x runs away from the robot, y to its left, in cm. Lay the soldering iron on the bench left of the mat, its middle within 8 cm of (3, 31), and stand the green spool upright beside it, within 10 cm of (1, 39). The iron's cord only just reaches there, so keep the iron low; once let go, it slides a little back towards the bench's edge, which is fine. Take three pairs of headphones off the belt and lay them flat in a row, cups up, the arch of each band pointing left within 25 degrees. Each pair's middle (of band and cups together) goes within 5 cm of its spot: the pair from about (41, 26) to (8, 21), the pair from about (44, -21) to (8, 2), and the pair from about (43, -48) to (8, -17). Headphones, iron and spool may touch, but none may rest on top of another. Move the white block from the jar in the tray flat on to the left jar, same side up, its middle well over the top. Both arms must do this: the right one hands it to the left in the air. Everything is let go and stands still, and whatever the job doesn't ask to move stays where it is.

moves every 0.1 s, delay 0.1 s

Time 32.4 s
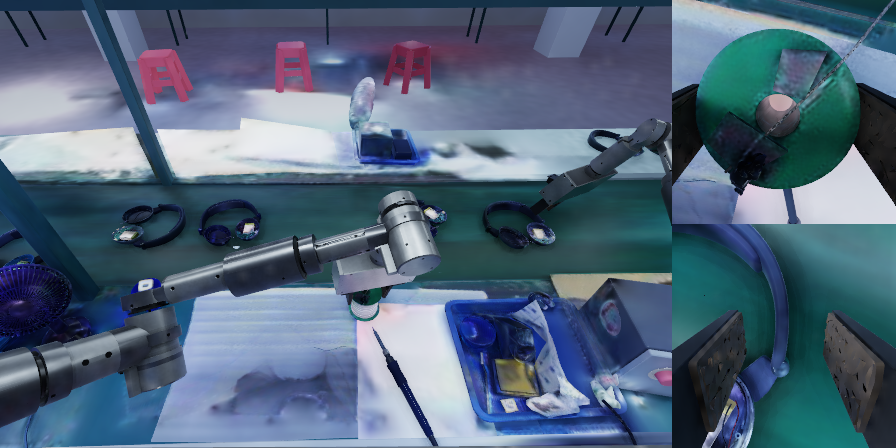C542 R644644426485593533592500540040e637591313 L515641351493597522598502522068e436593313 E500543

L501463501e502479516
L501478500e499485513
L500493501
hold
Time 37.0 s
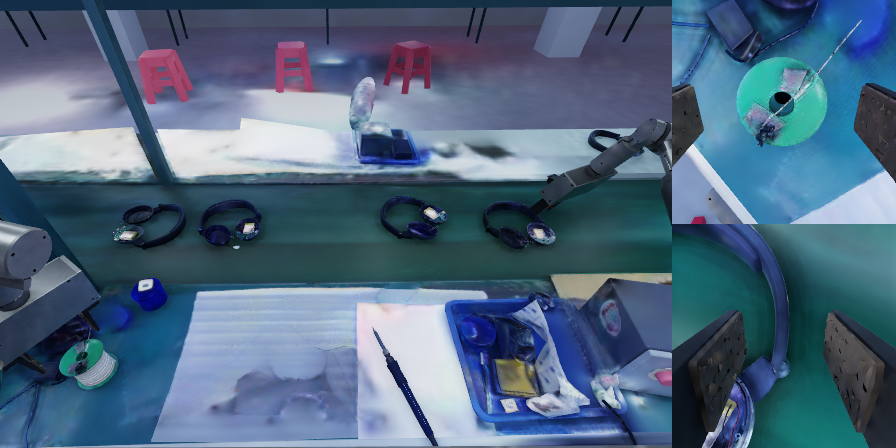C542 R644644426485593533592500540040e637591313 L385627319480597511554501584079e392627258 E500543

L500484502
L500495502
hold
hold
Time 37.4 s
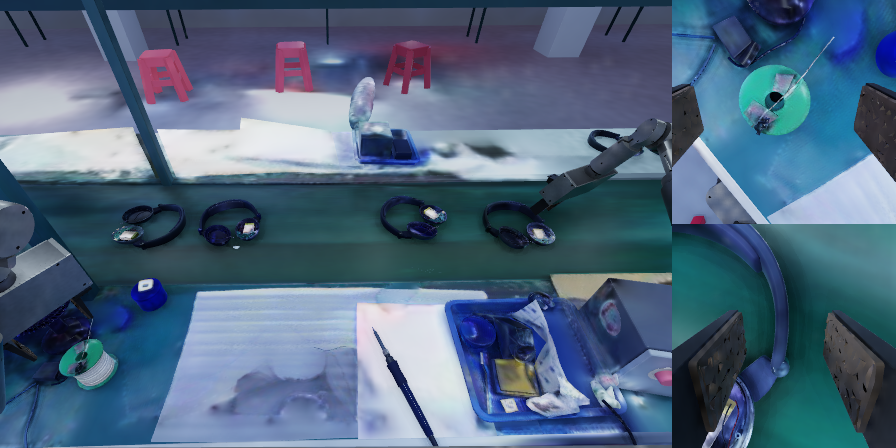C542 R644644426485593533592500540040e637591313 L385621320480597513554500584079e392626268 E500543

hold
L504501503500501500500e501500500
L516502514501505499500e503499506
L533504527502509497500e507498513
L551505538502513496500e512496520
L570506544502516495500e516494527
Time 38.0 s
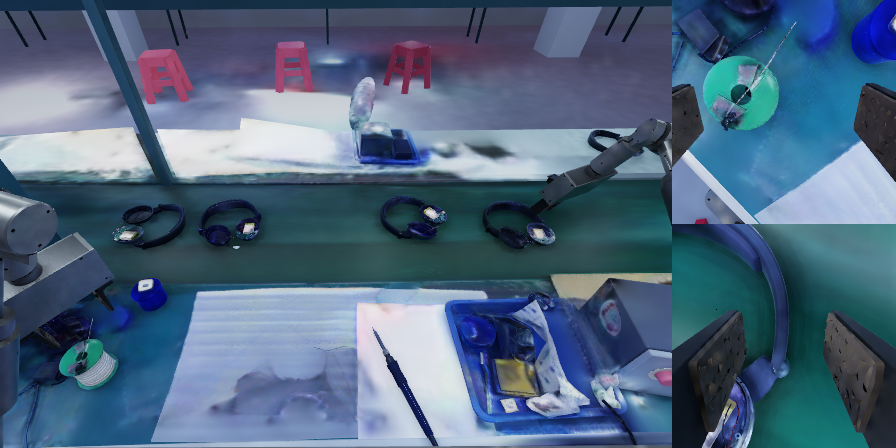C542 R644644426485593533592500540040e637591313 L394622327483597515561498579079e393625271 E500543

L587507544501519493500e519492532
L602507539500521492500e522489535
L613507529499521491500e525486537
L619507515496521491500e527483537
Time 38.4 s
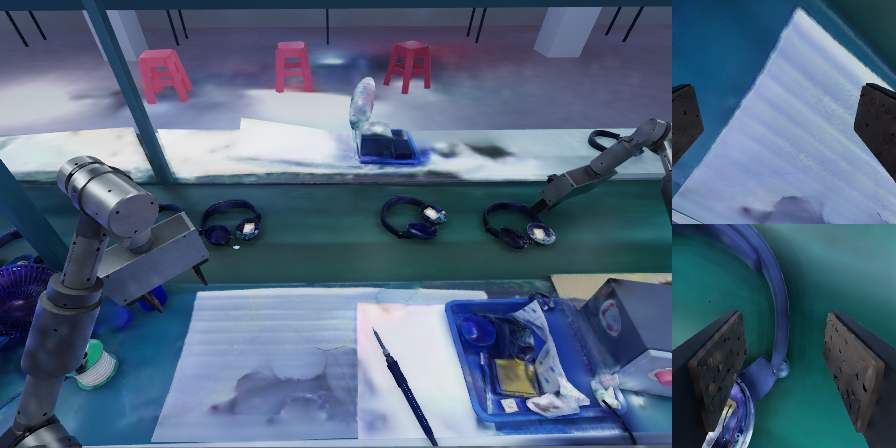C542 R644644426485593533592500540040e637591313 L432626344498598518580490559078e401621284 E500543

L620509500494520492500e530480537
L617510486493518494500e531477536
L607513474490515496500e531475533
L594514465489511497500e531473530
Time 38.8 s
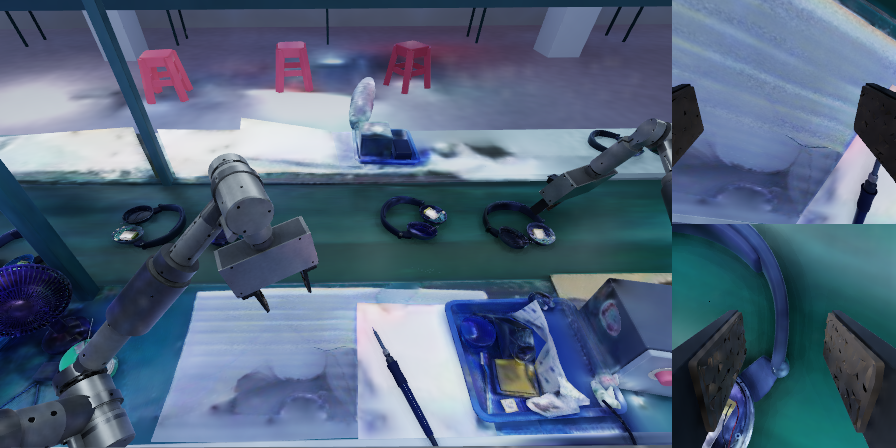C542 R644644426485593533592500540040e637591313 L476630344512599509591486540078e412615297 E500543

L581515461488508499500e530473526
L567516460488505501500e529472523
L553516463490502503500e527473519
L541515467491500504500e524476515
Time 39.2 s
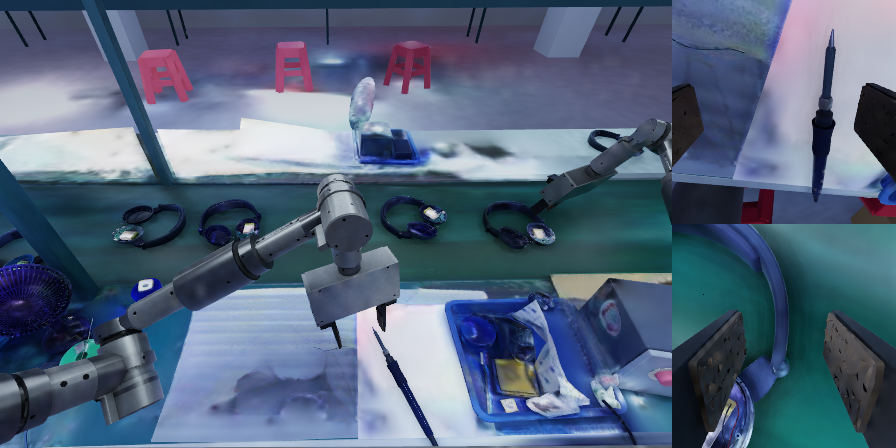C542 R644644426485593533592500540040e637591313 L513639326513598487595491531078e425602309 E500543

L532512473492498504500e521478512
L524509480494497503500e516482509
L516507487496497502500e511487506
L509504493498498502500e507493503
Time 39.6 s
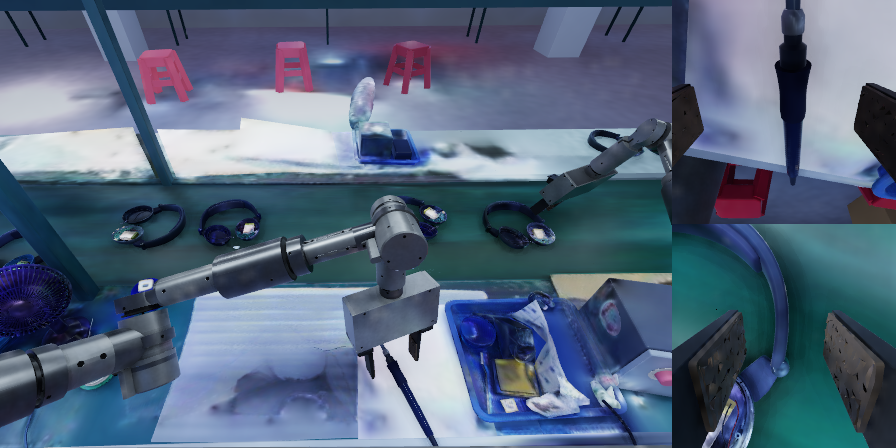C542 R644644426485593533592500540040e637591313 L525644316509597477594500535078e433594313 E500543

L503501498e503497501
hold
hold
hold
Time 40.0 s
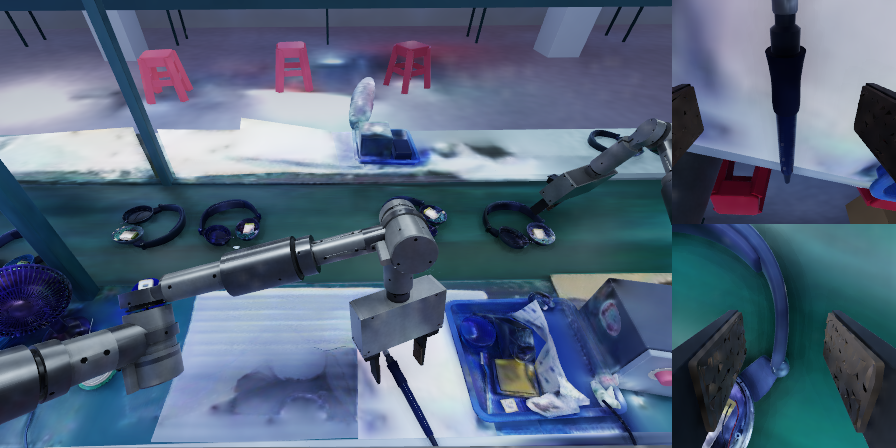C542 R644644426485593533592500540040e637591313 L527644315508597476593501536078e435593314 E500543

hold
L504508497500499500460
L507516494500498500460
L505520495499498499476
L501521498499499500493e494500503
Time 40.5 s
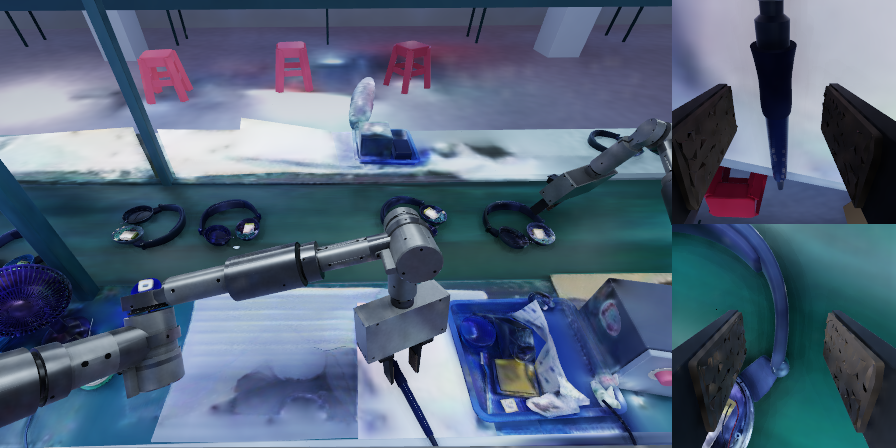C542 R644644426485593533592500540040e637591313 L529648314509597476593501538042e436593313 E500543

L499514500e495496507
L499504501501501500472
L500500501501500500472
L500500500500500500489
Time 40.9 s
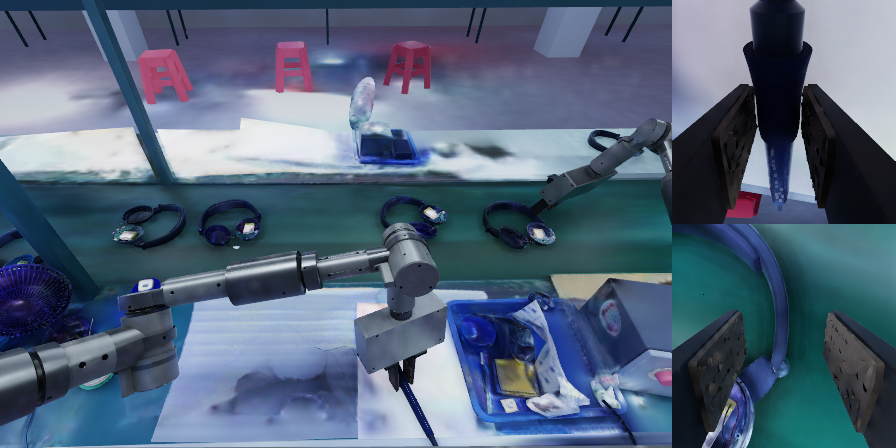C542 R644644426485593533592500540040e637591313 L529653312509596475593501538021e434593313 E500543

L500500500500500500491
L500500500500500500491
L500500500500500500491
L500493500
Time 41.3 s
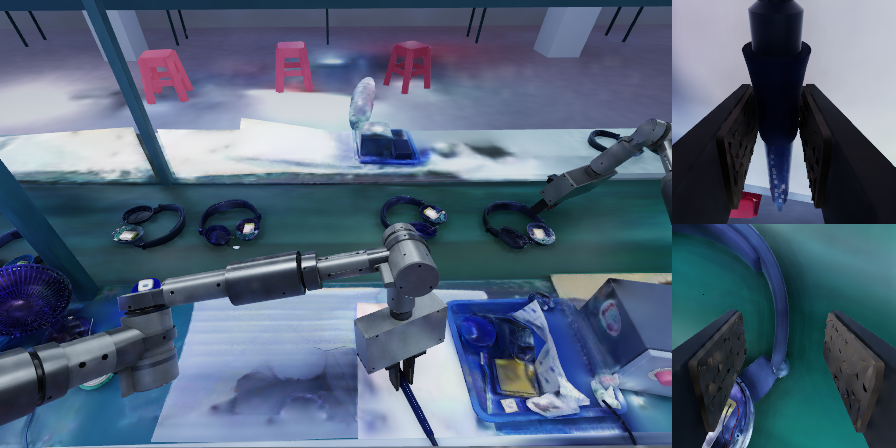C542 R644644426485593533592500540040e637591313 L529653312509596475593501538020e434593313 E500543

L500485500
L500482500
L500482500e499488511
L500490500e498490509
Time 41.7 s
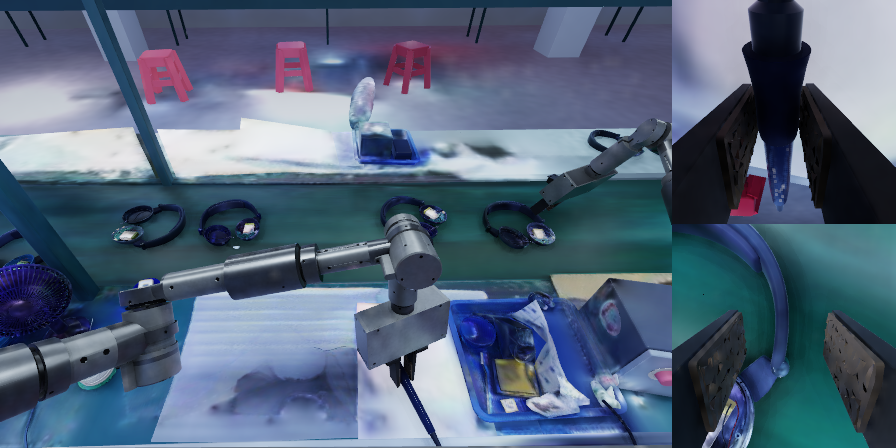C542 R644644426485593533592500540040e637591313 L529649312509597476593501538020e435592314 E500543

L500497502
hold
hold
hold
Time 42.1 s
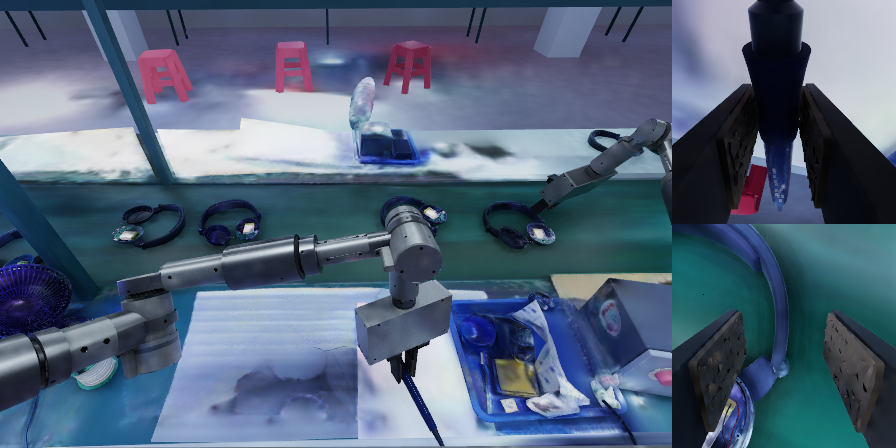C542 R644644426485593533592500540040e637591313 L529645313509597476593501538020e433590317 E500543

L494499503499500499490e493503501
L477498512497500497490e476511503
L452498523494500496490e452520503
L424499531493499495490e430528499
L400499534494498494490e411531490
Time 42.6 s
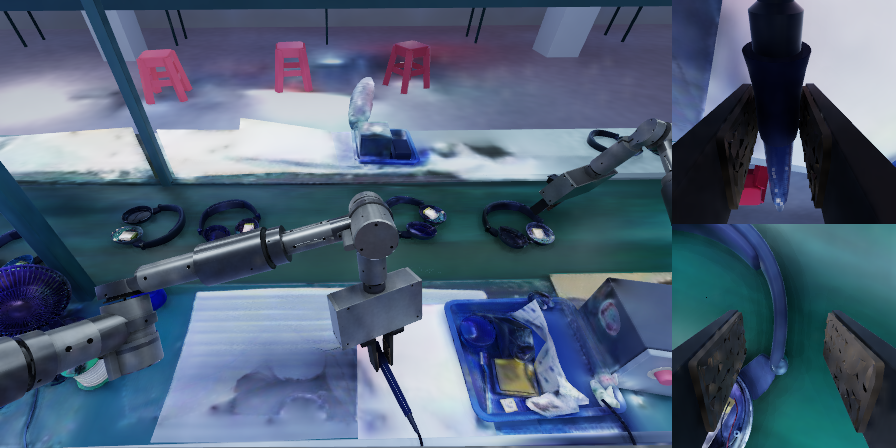C542 R644644426485593533592500540040e637591313 L516644319513595471593498537020e420595317 E500543

L378501530497498494490e397530477
L361502521500499497490e390523463
L353500506502500500490e392512451
L356495492504501504490e399500443
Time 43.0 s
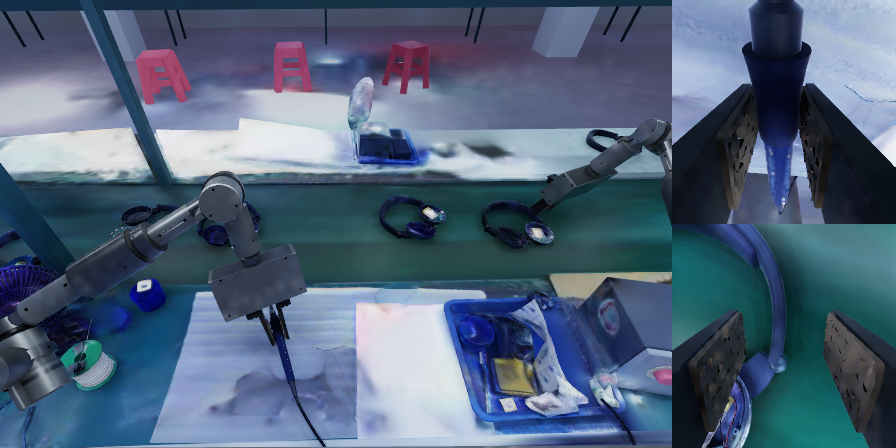C542 R644644426485593533592500540040e637591313 L464643329520593468593492536020e380604307 E500543

L368490480505502507490e413490442
L389487475505503508490e429483447
L418487476503503508490e449482458
L452491484502502505490e471487475
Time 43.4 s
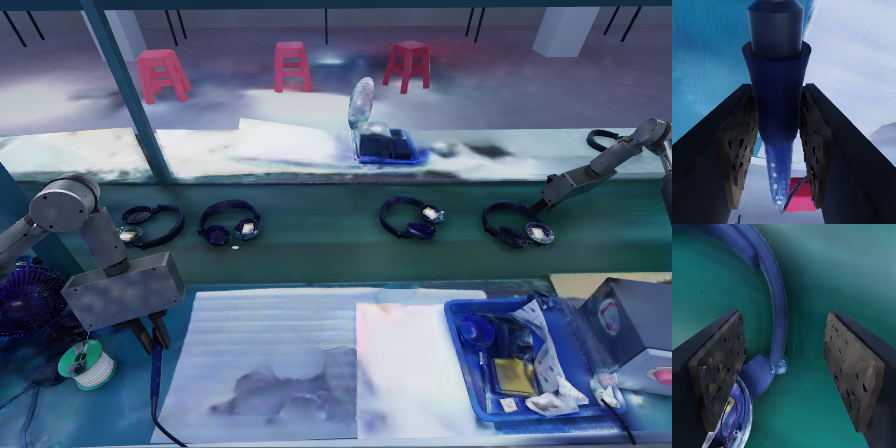C542 R644644426485593533592500540040e637591313 L414638321511596474595498532020e347602286 E500543

L482497493e489494489
L496499498
hold
hold
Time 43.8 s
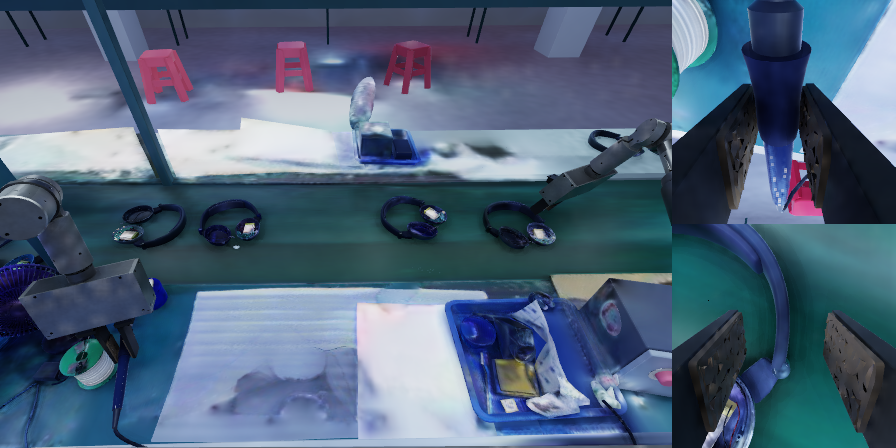C542 R644644426485593533592500540040e637591313 L406637318508596474595500531020e340599280 E500543

hold
L500515500
L500530500
L499523499
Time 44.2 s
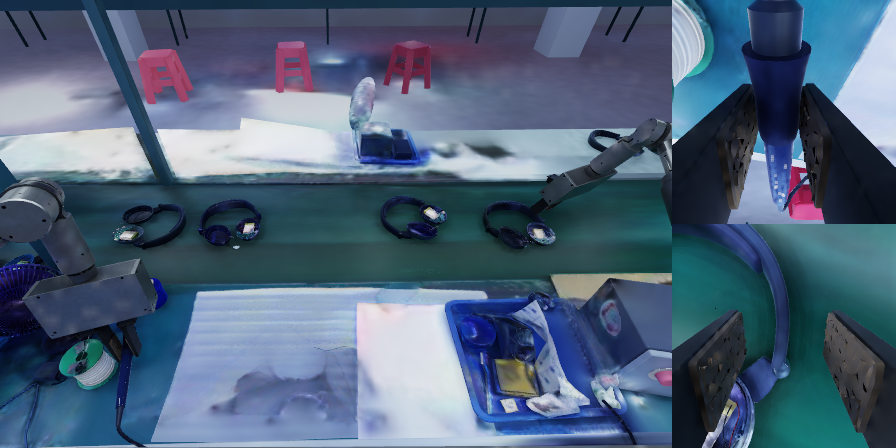C542 R644644426485593533592500540040e637591313 L406640320508597476595500531020e340599280 E500543

L499523499
L500531500
L500522499
L500507498499500500517
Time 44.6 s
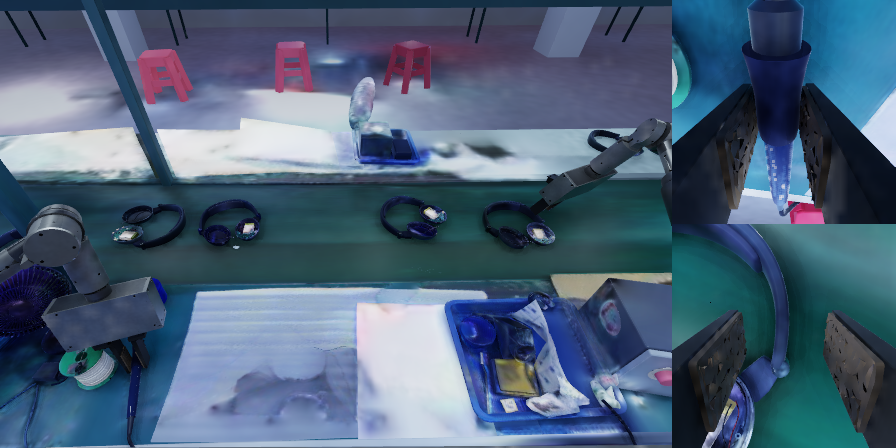C542 R644644426485593533592500540040e637591313 L406650319507597476595500530020e340600275 E500543

L500501500500500500517
L500500501500500500508
hold
hold
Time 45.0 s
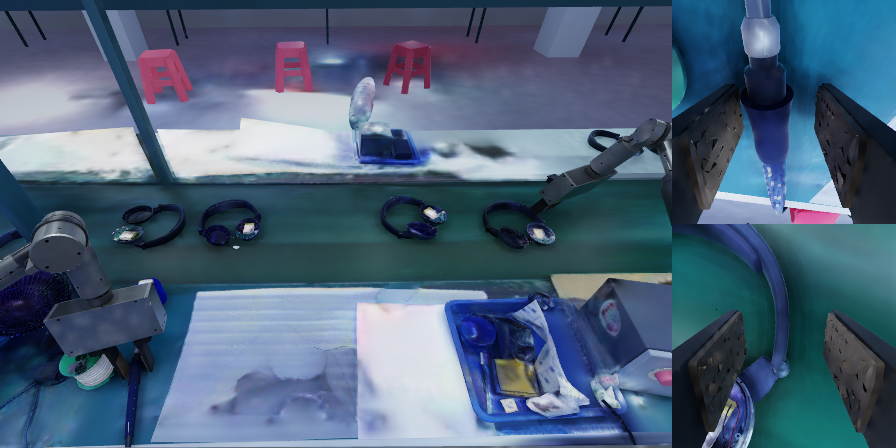C542 R644644426485593533592500540040e637591313 L405652318507596474595501531036e340601274 E500543

hold
L500485500
L500470500
L501465517
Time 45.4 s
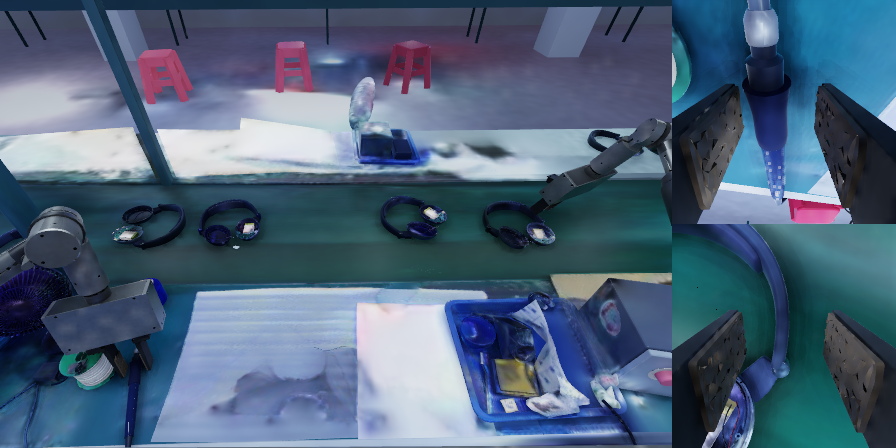C542 R644644426485593533592500540040e637591313 L406648318508596474595501531036e340600276 E500543

L501466534
L502477530
L502489518
L500495511
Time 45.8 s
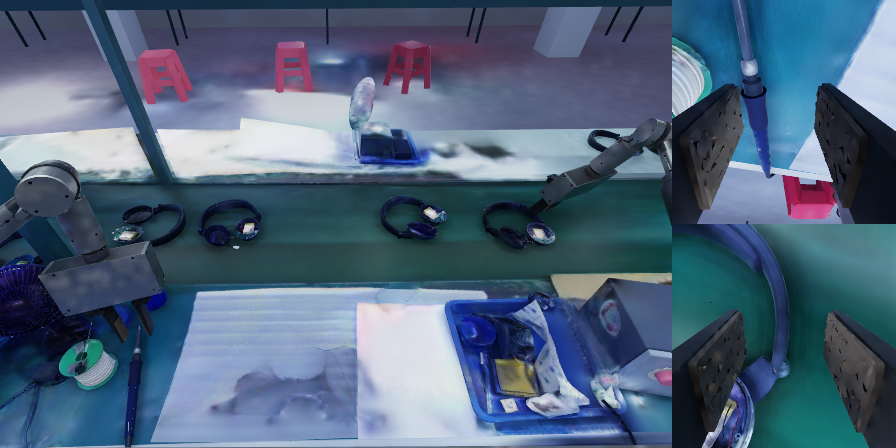C542 R644644426485593533592500540040e637591313 L407637328508597475595500530036e343598287 E500543

L500496508
L501497506
L501498505
L500498505
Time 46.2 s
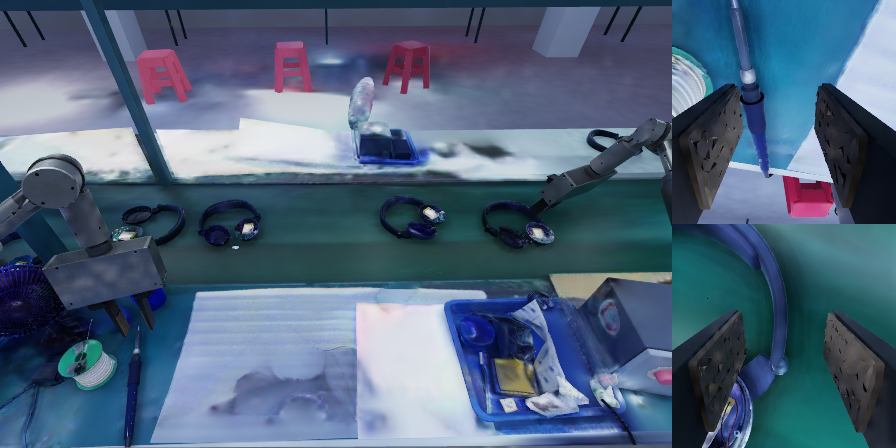C542 R644644426485593533592500540040e637591313 L407636331508596474595501531036e344597290 E500543

L500498505
L500498505
L500498504
L500498502
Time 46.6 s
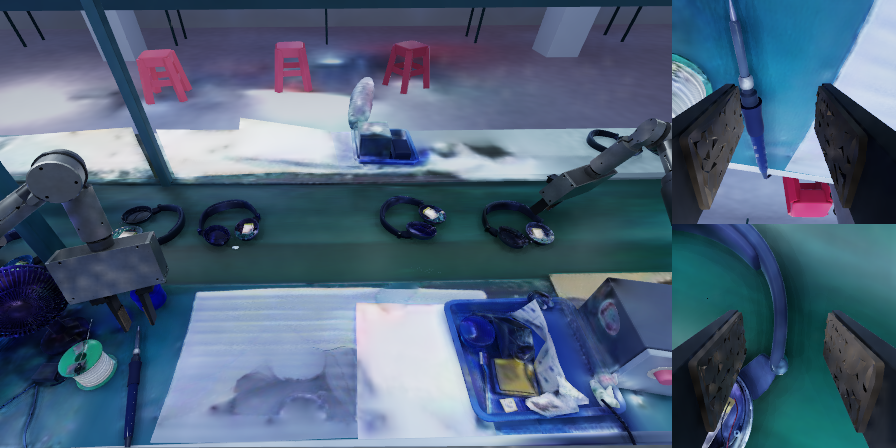C542 R644644426485593533592500540040e637591313 L407635333508596474595501531036e344597291 E500543

hold
hold
hold
R497501505500497500492
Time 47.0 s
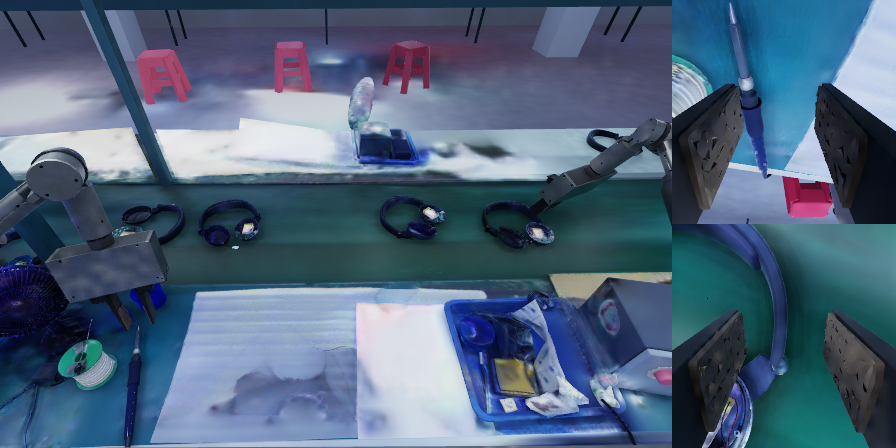C542 R644644426485593533592500540040e637591313 L407635333508596474595500531036e344597292 E500543

R494503510500494500492
R493502511500493500500
R495506506500496500500
R498511503
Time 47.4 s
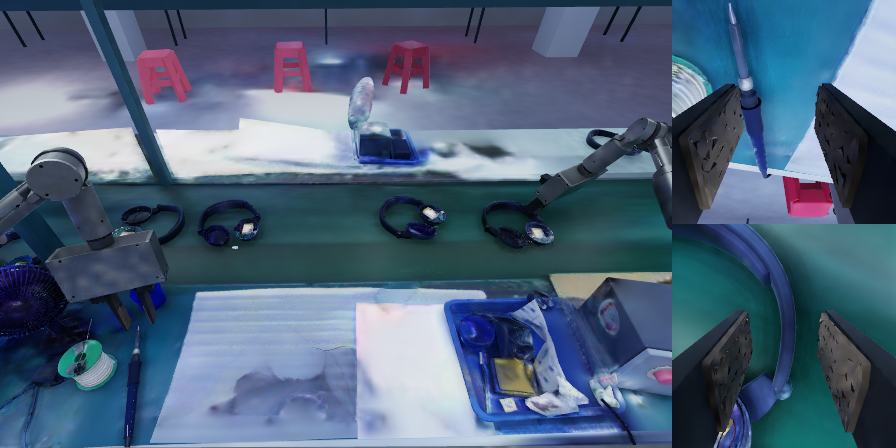C542 R641646429482593532588500547034e636589317 L407635333508596474595501531036e344597292 E500543

R499514501
R499514501
R500511500
R500505500500499500467
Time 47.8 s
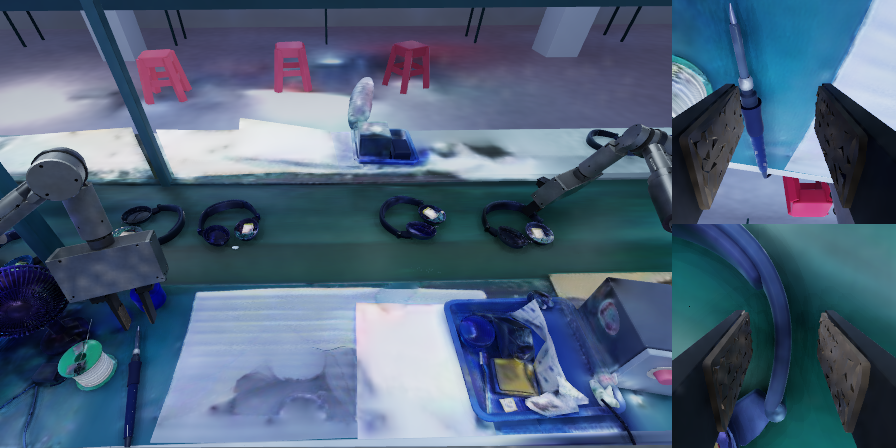C542 R641650430482593533588500547033e635588317 L407635333508596474595501531036e344597292 E500543

R500501500500499500467
R500500500500500500485
hold
hold
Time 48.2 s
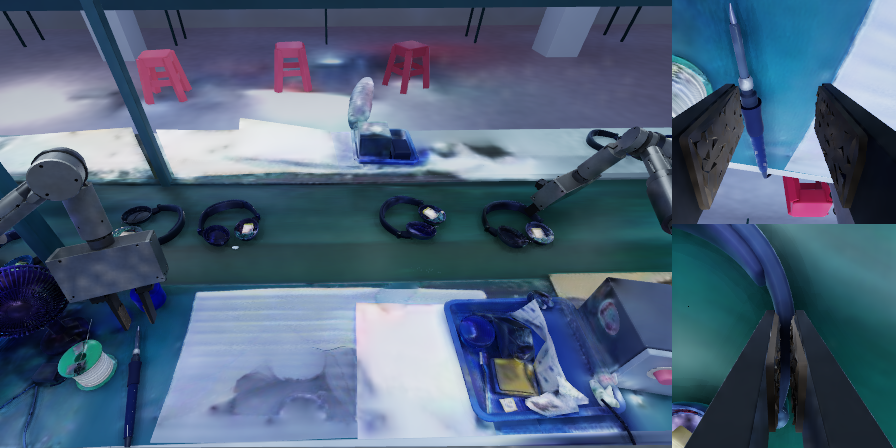C542 R641651430482593532588500548004e635588317 L407635333508596474595501531036e344597292 E500543

hold
R500494500
R500488500
R500485500
R500485500
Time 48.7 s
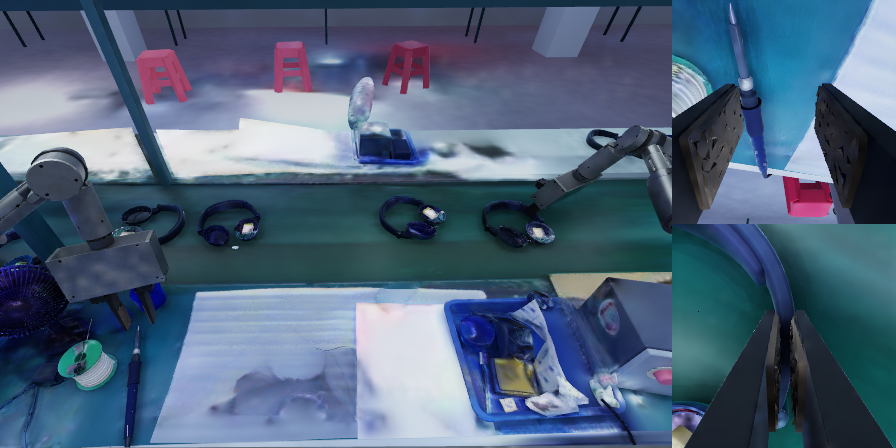C542 R641650429482593532588500548004e635588317 L407635333508596474595501531036e344597292 E500543

R500485501
R500486501
R500485500
R500485500
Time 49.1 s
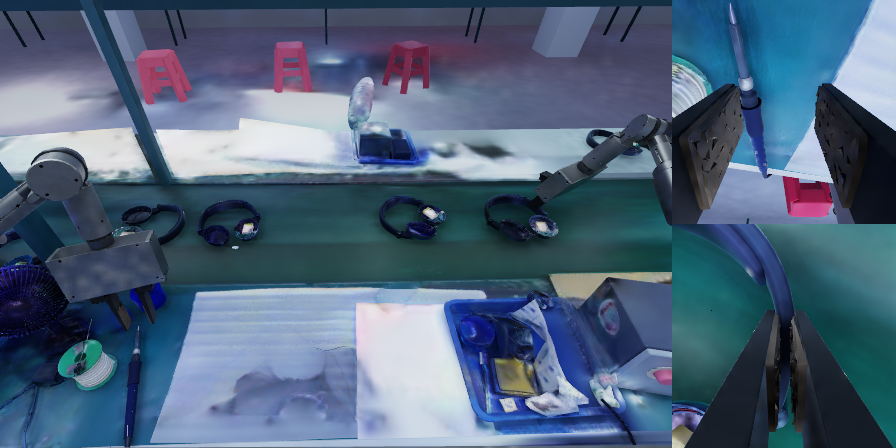C542 R641644430482593532588500548004e636587318 L407635333508596474595501531036e344597292 E500543

R500486500
R500486500
R500492500
R500497500
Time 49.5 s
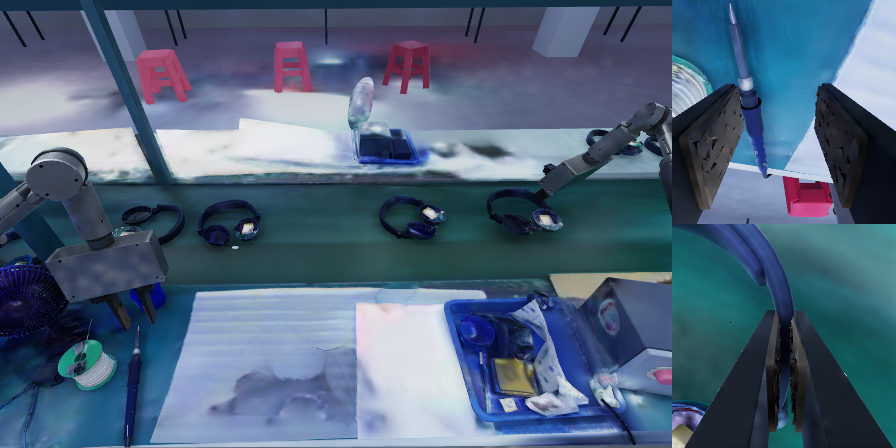C542 R641638430482593532588500548004e636586318 L407635333508596474595501531036e344597292 E500543

hold
hold
R495498502501499500497e500501500
R482491505503495499497e498502500
R463482508505491498497e497503500
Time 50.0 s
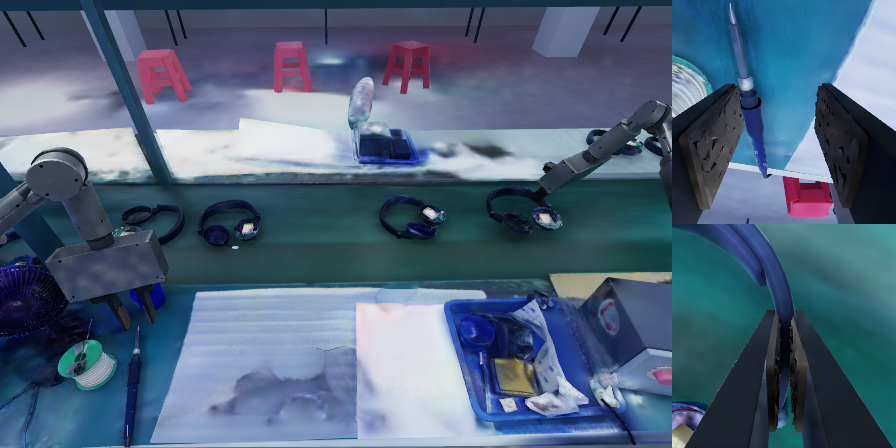C542 R640637430482593533587499549004e636586318 L407635333508596474595501531036e344597292 E500543

R442475508507486497497e495504500
R420474503508481497497e494506500
R400476492508476497497e493506500
R384483474506471497497e494506500
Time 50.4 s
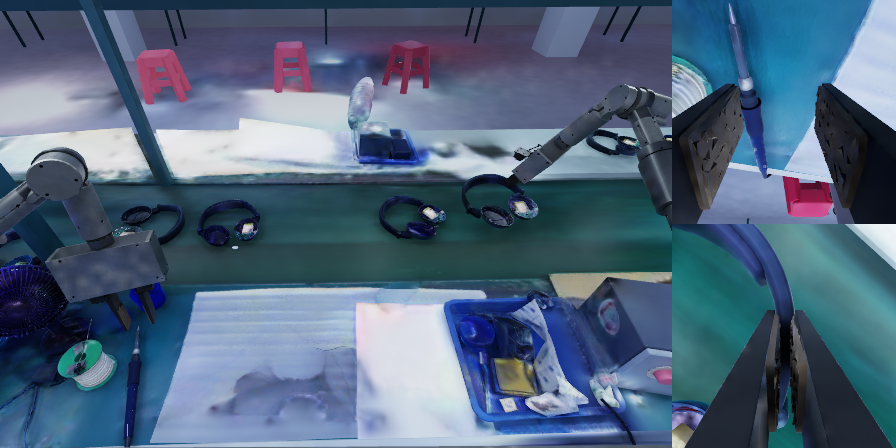C542 R613626433478590538573489567004e635588318 L407635333508596474595501531036e344597292 E500543

R375493453503468497497e494506500
R374504431501466497497e494506500
R381515411498465498497e495506500
R398523396495466498497e496505500
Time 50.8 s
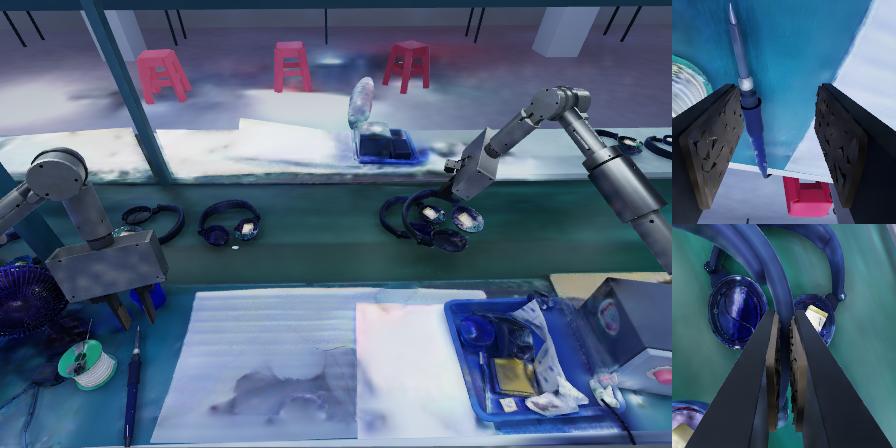C542 R561625411465589528534484593004e632590318 L407635333508596474595501531036e344597292 E500543

R418527388493468497497e496504500
R440527389492471497497e497503500
R461524403492476497497e498502500
R477519425493482497497e498501501
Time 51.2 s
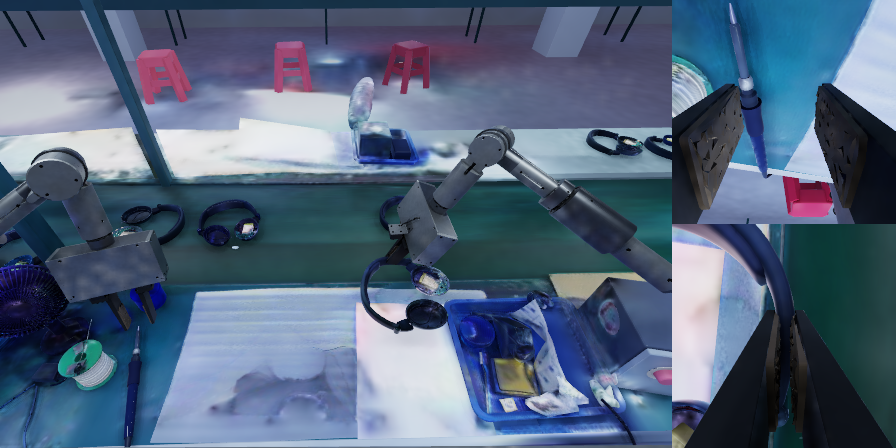C542 R528636365462592501489494599004e631592318 L407635333508596474595501531036e344597292 E500543

R488510455495490499497e499500501
R496503483498496500497e500500500
R500501497
hold
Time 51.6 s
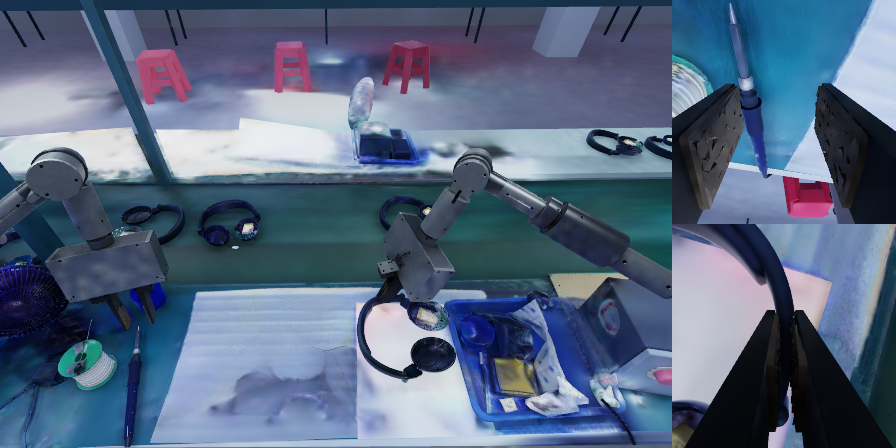C542 R524640349464593491476500597004e630593318 L407635333508596474595501531036e344597292 E500543

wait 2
R500505500
R500512500
R500514500
R500512500
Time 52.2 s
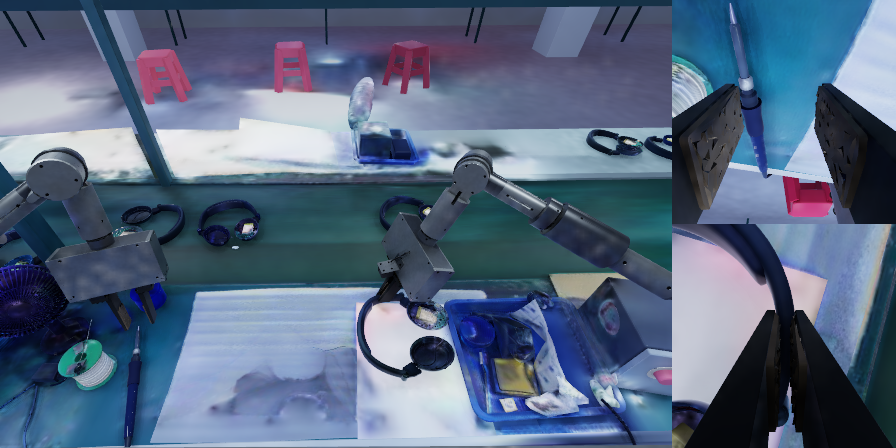C542 R524641350464593492476499597004e631593318 L407635333508596474595501531036e344597292 E500543

R500512500
R500513499e497510493
R500514499e497510492
R499512499
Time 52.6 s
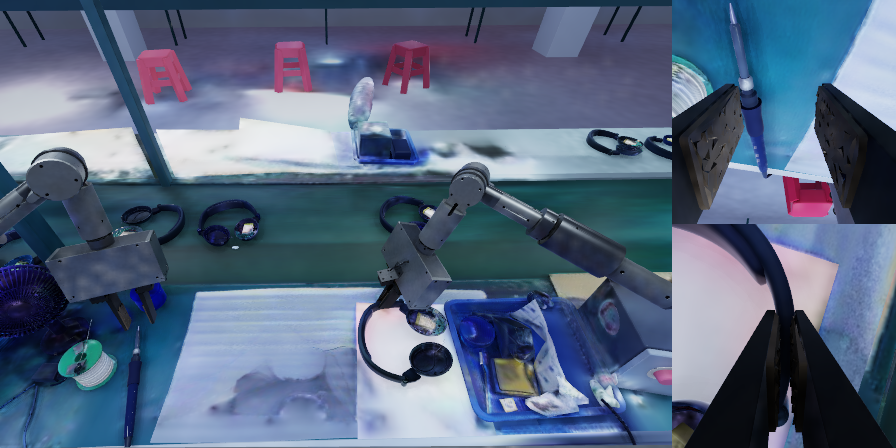C542 R525648349464593492476499597004e631595315 L407635333508596474595501531036e344597292 E500543

R500506500500500500529
R500502500500500500529
R500500500500500500515
hold
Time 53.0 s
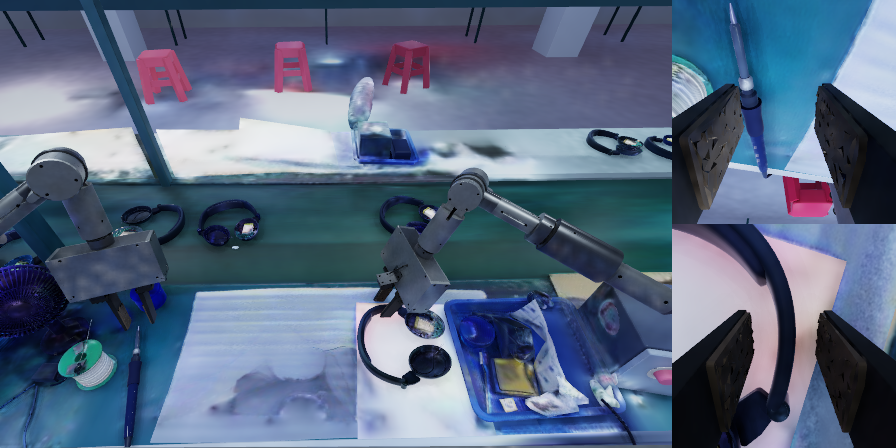C542 R524649349464593491476500597032e630597314 L407635333508596474595501531036e344597292 E500543

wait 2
R500494500
R500488500
R500486500
R500487500
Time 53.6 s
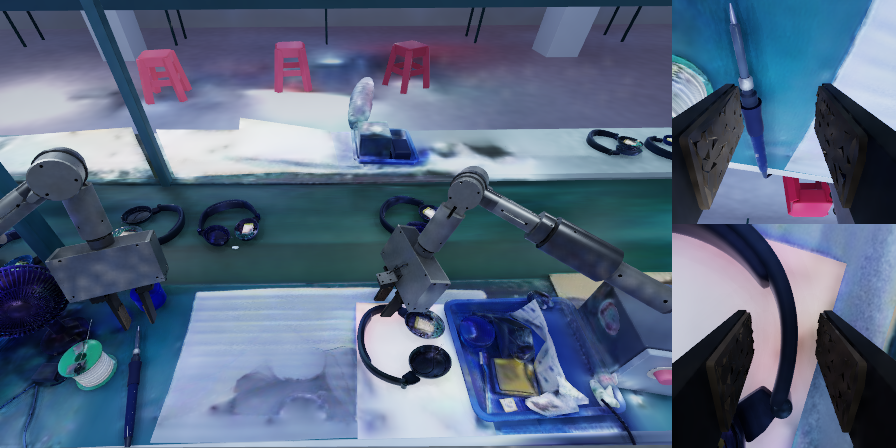C542 R524648349464593491476500597032e630596315 L407635333508596474595501531036e344597292 E500543

R500487501
R500486501
R499485500
R500487500e495501501
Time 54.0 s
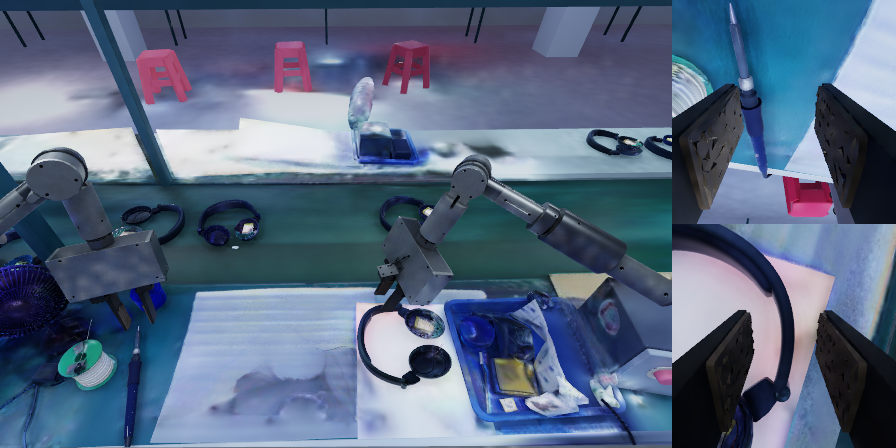C542 R524642349464593491476500597032e630595316 L407635333508596474595501531036e344597292 E500543

R500493500e495503499
R499498500
hold
hold
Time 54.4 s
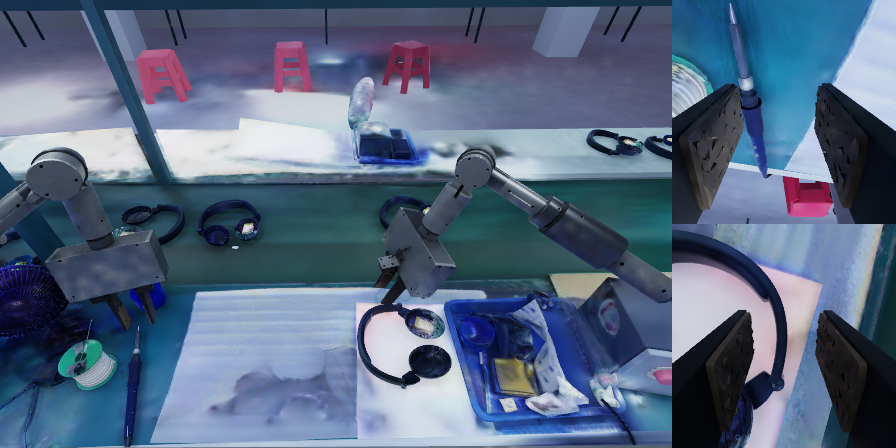C542 R524638350463593491477500597032e629595317 L407635333508596474595501531036e344597292 E500543

hold
R499499510501504500500e497500501
R497498537502515500500e491501503
R498496568502528500500e482502506
R502496590503537501500e475502507
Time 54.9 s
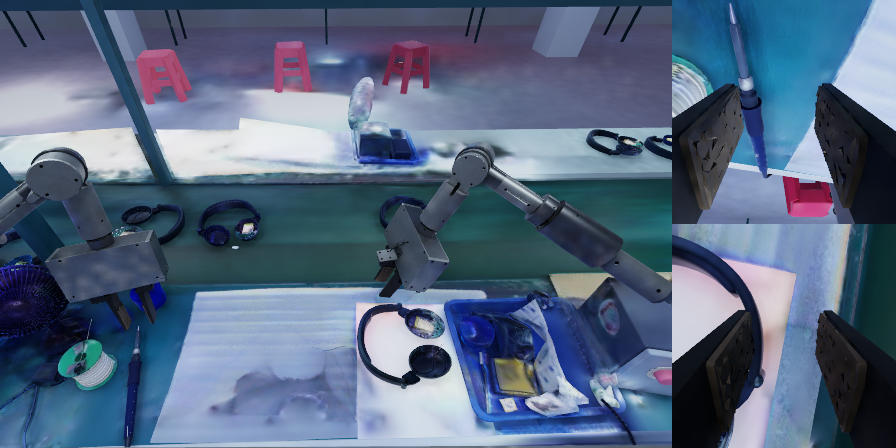C542 R524639359464593498492499600032e626595317 L407635333508596474595501531036e344597292 E500543

R509498598502543502500e471502507
R518503595500545502500e468501507
R524509582499542501500e468500507
R525513563498536500500e472499505
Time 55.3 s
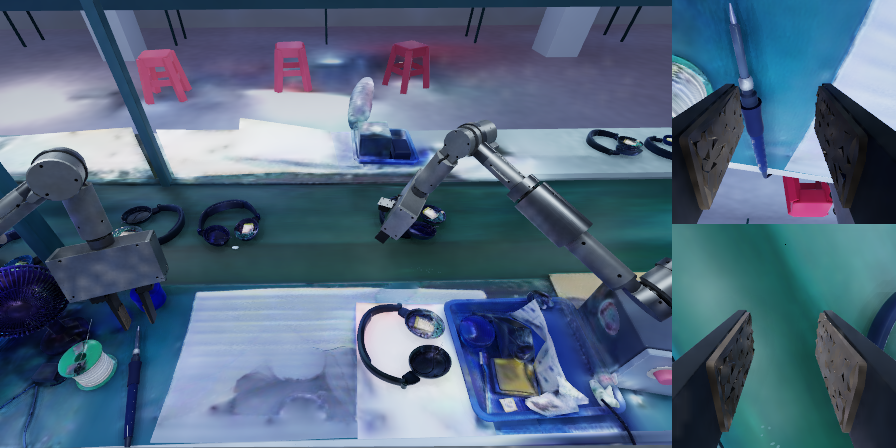C542 R530639399469592522553498585032e615596320 L407635333508596474595501531036e344597292 E500543

R521514543497528500500e478499504
R513510524498516501500e487499502
R504504508499506501500e495500500
hold
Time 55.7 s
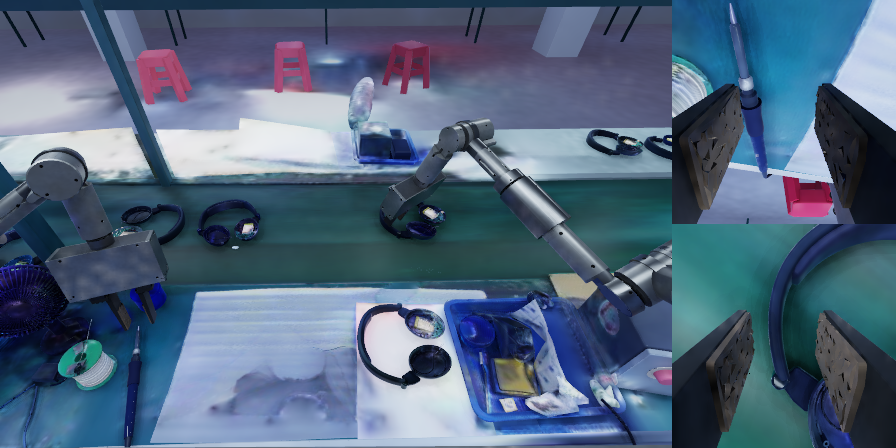C542 R538644415478593529578499562032e607595322 L407635333508596474595501531036e344597292 E500543

hold
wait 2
R500502499500496500500
R499504497500493500500
R498509495500490500500
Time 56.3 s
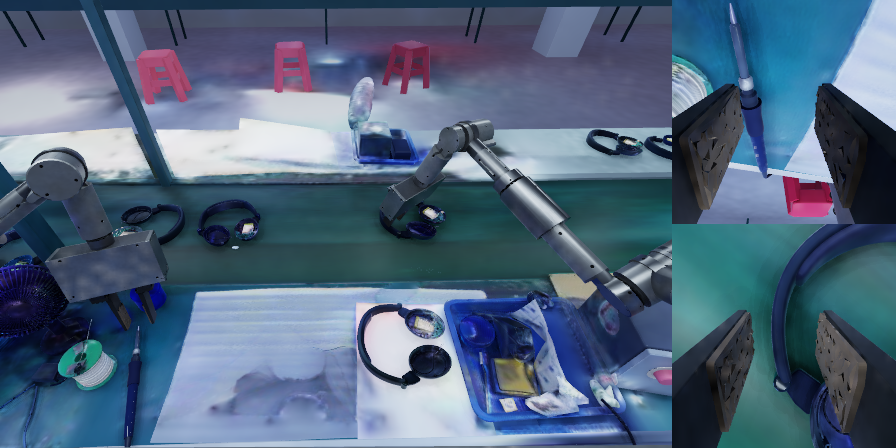C542 R537644415476593528576500564032e607596322 L407635333508596474595501531036e344597292 E500543

R498512494500488500500
R500514497500493500500
R500514499
R500513500
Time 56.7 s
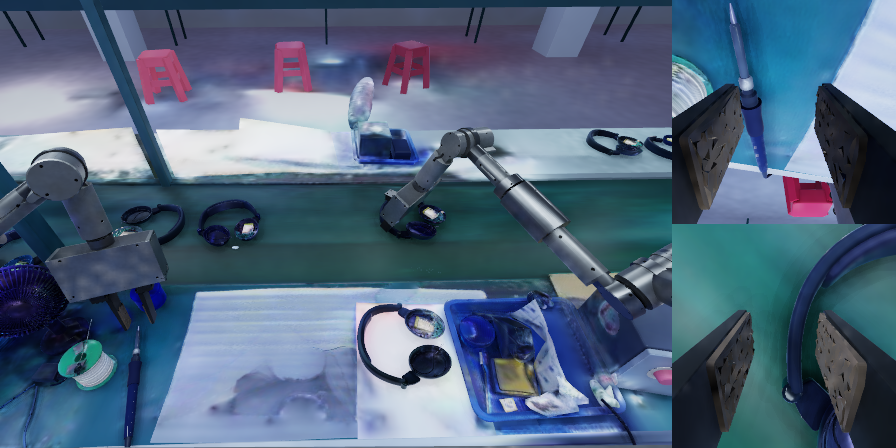C542 R536647413472593525568501573032e607596321 L407635333508596474595501531036e344597292 E500543

R500510500e494506495
R500506499500500500468e494505496
R499502499500500500468
R500500500500500500486
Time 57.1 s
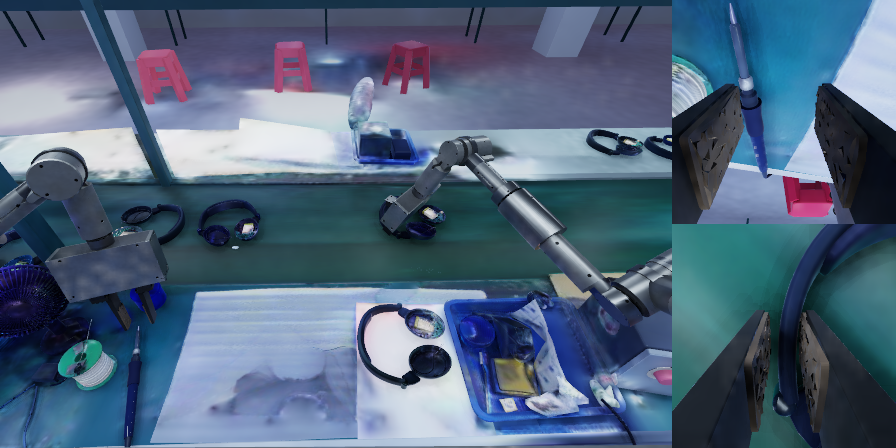C542 R537652414473593526568500573009e606598319 L407635333508596474595501531036e344597292 E500543

hold
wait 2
R500494500
R500488500
R500486500
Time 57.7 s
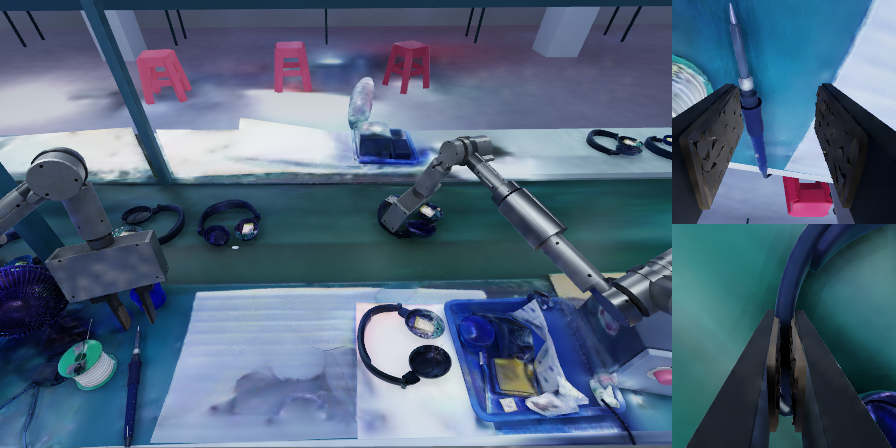C542 R537652413473593525568500573003e606598319 L407635333508596474595501531036e344597292 E500543

R499490500
R500490500
R500487500
R500485501
